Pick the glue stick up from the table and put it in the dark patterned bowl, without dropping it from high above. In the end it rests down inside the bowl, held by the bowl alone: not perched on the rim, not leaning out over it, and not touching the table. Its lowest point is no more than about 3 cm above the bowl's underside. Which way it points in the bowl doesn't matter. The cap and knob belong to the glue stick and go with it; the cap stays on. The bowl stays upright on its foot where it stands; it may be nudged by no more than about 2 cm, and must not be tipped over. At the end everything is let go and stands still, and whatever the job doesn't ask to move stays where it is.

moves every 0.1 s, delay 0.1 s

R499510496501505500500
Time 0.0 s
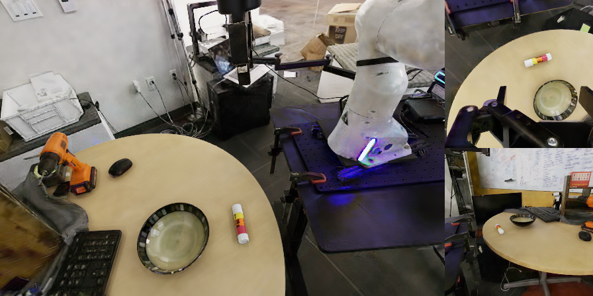C544 R506554353508599488485489402088e618465376

R497521491501509500500
R495541483502518500500
R493557475503526500500
R493573470504533500500
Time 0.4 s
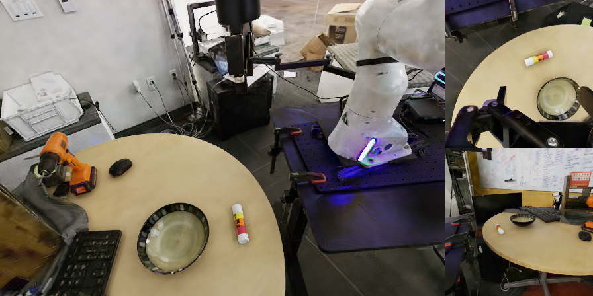C544 R505560351507599488475491404088e615464375

R492582468505537500500
R491588469505540499500
R490590470504541499500
R490591472504542499500
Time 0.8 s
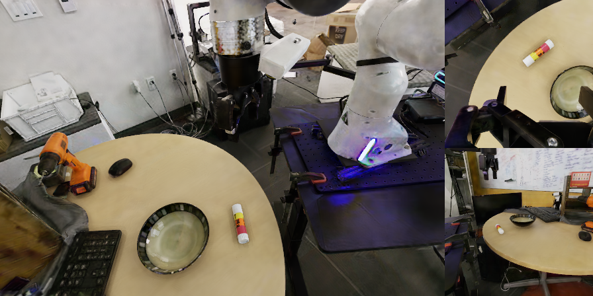C544 R503583341503600492444495417088e604462371

R489593473503542499500
R490594474503542498500
R490596476503542498500
R490590479502539498500
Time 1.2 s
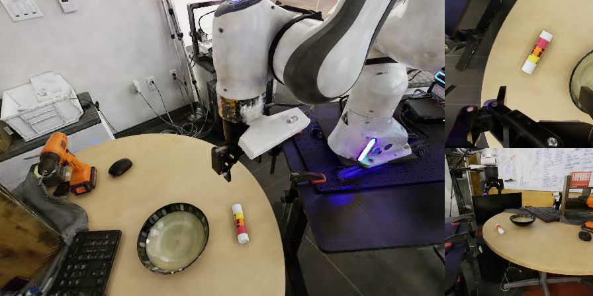C544 R501608334499600497416498446088e579462366

R489585480501537498500e394541486
R490573485501532498500e415541480
R492562489501525498500
R492539492501516499500
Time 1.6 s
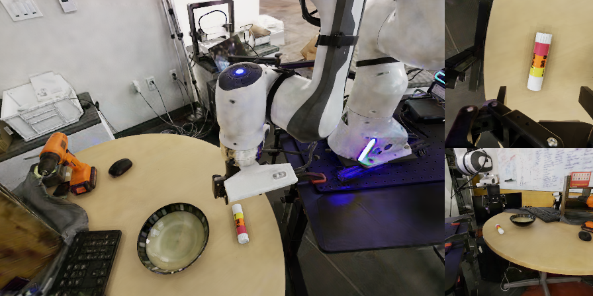C544 R500630330500600500403500476088e553469364

R491520495501509501500
R491506497501505502500
R493499499501502502500
R495497500
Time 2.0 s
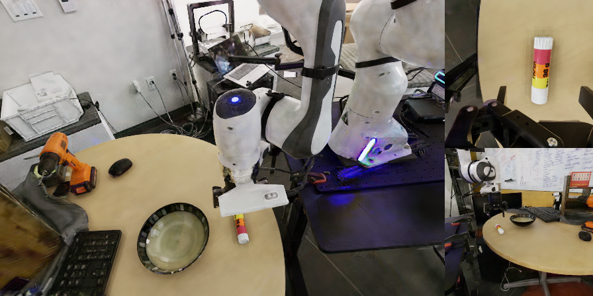C544 R500638329502600500401502486088e544475360

R496497501
R497498501
R498498501
hold
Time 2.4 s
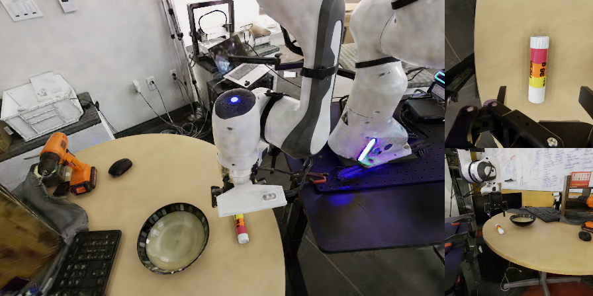C544 R498638329501600501401501487088e544475360

hold
hold
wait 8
R501511500
R499521499499501500500
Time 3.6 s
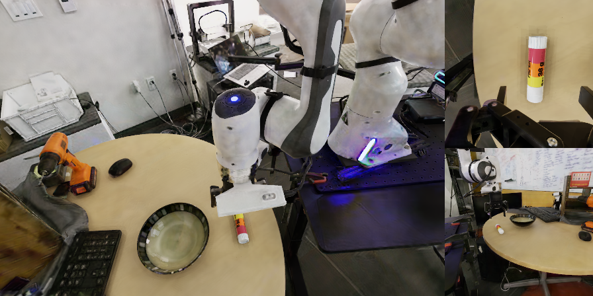C544 R498638329500600501401500487088e544476359

R499536497
R499550496
R498554496
R496553495
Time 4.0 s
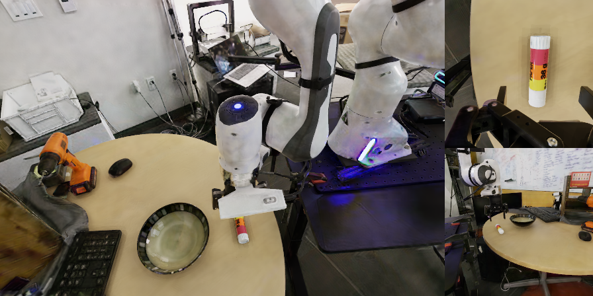C544 R499643329499600500401499487088e541479356

R495545495
R494536496
R494527496
R495521497
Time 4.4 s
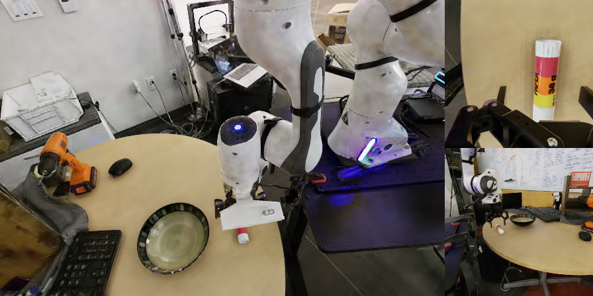C544 R499654329500600500401500487088e534487351

R496516497500500500460
R496514498500500500460
R497512498500500500460
R497511498499500500460
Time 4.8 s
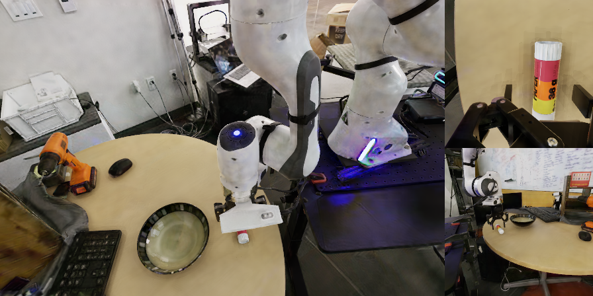C544 R498656328500600501401500487070e532489349

R498510498499500500460
R498510498499500499460
R498510499500500499460
R498510499500500499464
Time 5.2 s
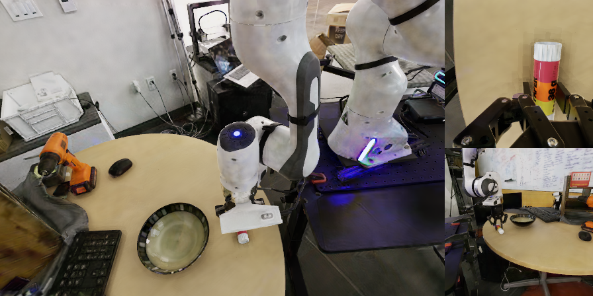C544 R498656328500600500401500487032e532490349

R499509499500500499472
R500509500500500499472
R500509500500501499472
R500509500
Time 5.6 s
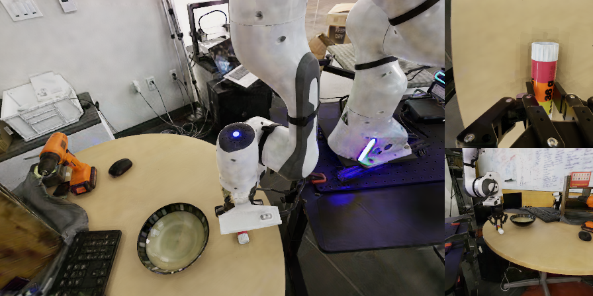C544 R497657328500600500401500487028e532489350

R500509500
R501509500
R501499500
R500489500
R499468500
R498448499
R490427499
R484412500
R468416499
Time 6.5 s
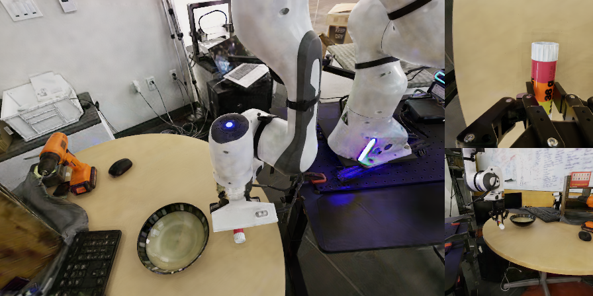C544 R494647325500600499401500489028e536483355

R456426497
R443451491501497498490
R434474483500497497490
R428499478499498496490
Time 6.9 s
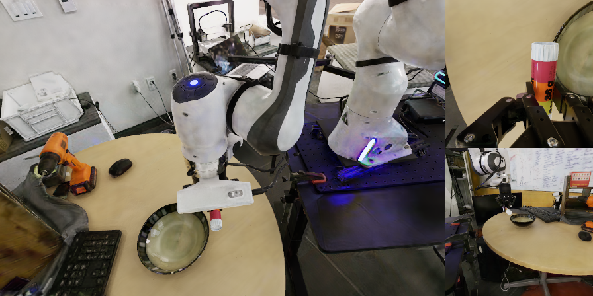C544 R479626324498600501401498489028e545474363

R425518474499498495490
R434536475498498495490e445551484
R442547478498498495490e446556482
R461549484499498495490
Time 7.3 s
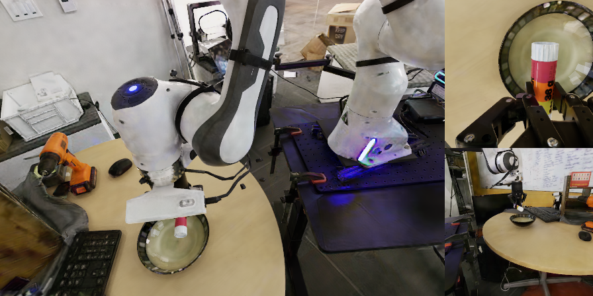C544 R458626320498600501401498489028e536482362

R476545487499498496490
R488529489499498496490
R494515491499497497490
R497503493499497498490
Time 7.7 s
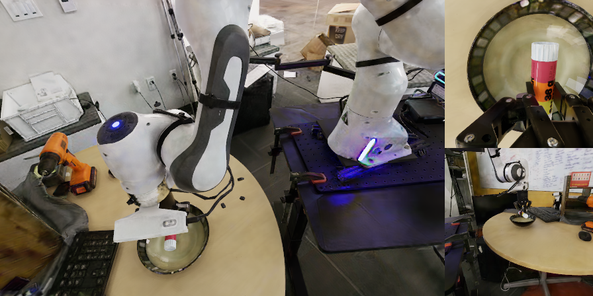C544 R451639318500600501401500490028e526493359

R499498494499497498490
R501497495
R502498496500498498490
R503499497
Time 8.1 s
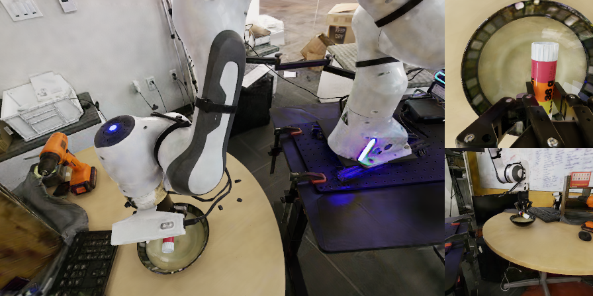C544 R449639317500600500401500488028e525494358

R503499498
hold
hold
R500500502
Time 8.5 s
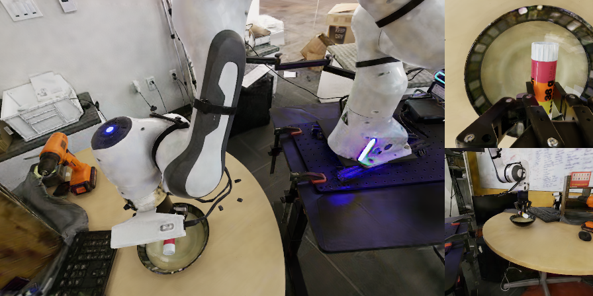C544 R450639316501600500401501487028e525494357

R500500502
hold
hold
hold
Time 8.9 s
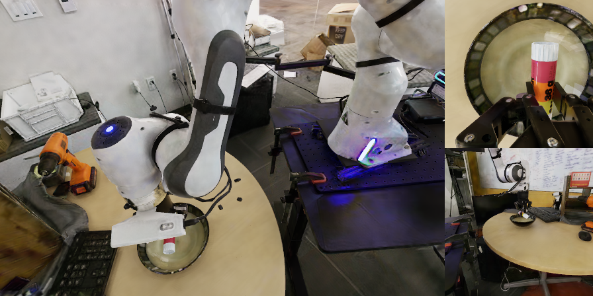C544 R450639316501600501401502487028e525495357

hold
R502508499
R503516499
R504528499
R503538498
R500540497
R496538497499500503490
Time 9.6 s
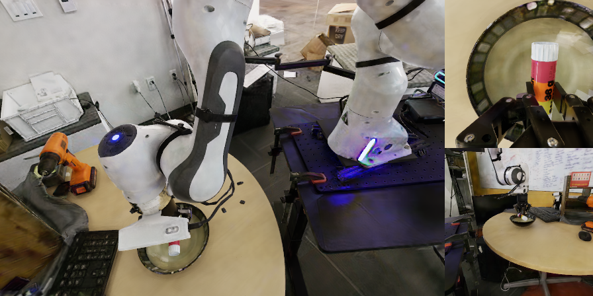C544 R452645317503600501401503487028e524497356

R494530496499500503490
R492523497499500503490
R492515497499500503490
R492509497499500503490
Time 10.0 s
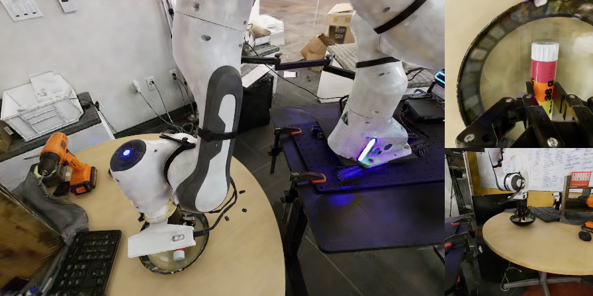C544 R453653317503600501401503487028e521502355

R494508498499500503490
R495508498
R496508498
R496508498
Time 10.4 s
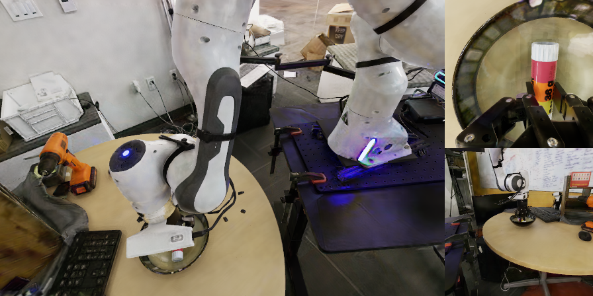C544 R452653316503600500401503487028e521503355

R497508498
R499508499
R499507499
R500507499500501501525
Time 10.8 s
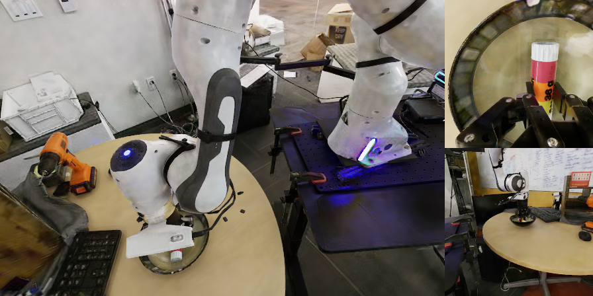C544 R451653316501600500401501486028e520503355

R500507499500501501525
R500507499500501501525
R500505499500501501516
R498501499500501500507
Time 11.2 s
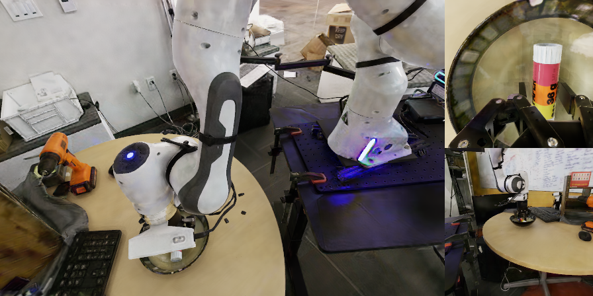C544 R452655316501600500401501486049e520504355

R498497499
R498495500
R500495500
R502496501
